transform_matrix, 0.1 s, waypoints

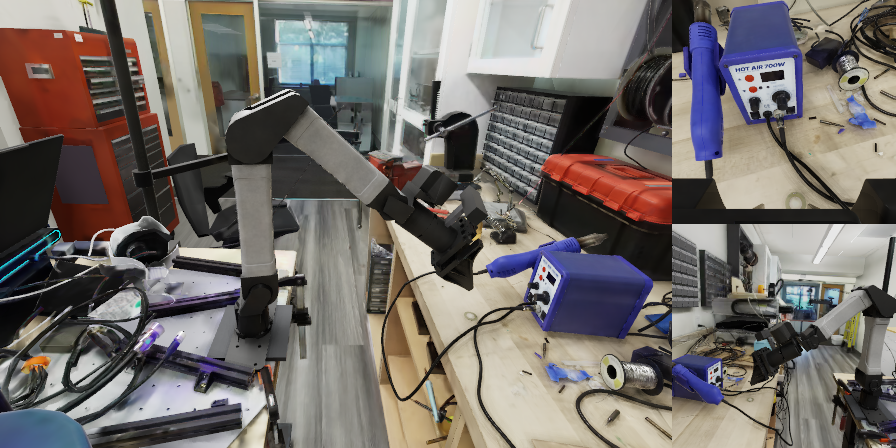R 421 40 86, 83 -17 -54, -25 -97 -8, 37. Camera 131 -487 467, 4 90 -44, 100 -4 3
matrix: 0.506 -0.245 0.827 0.421 -0.197 -0.966 -0.165 0.040 0.839 -0.080 -0.538 0.086; gripper: 0.037

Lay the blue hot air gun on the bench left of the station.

matrix: 0.541 -0.264 0.798 0.412 -0.199 -0.963 -0.183 0.039 0.817 -0.060 -0.574 0.063; gripper: 0.038
